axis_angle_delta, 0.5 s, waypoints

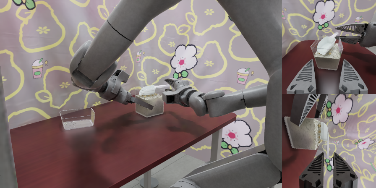R 411 -276 135, 89 -46 -1, 4 7 100, 39. L 472 -162 54, -8 -86 -51, -100 9 0, 119. Camera -353 692 438, 67 -69 -27, -72 -70 0

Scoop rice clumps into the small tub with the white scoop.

right position: 0.2 0.2 -0.2; rotation: 0.75 0.59 0.30 0.4; gripper: 0.0
left position: 0.1 -0.9 -0.1; rotation: -0.81 -0.34 0.48 0.4; gripper: 6.5
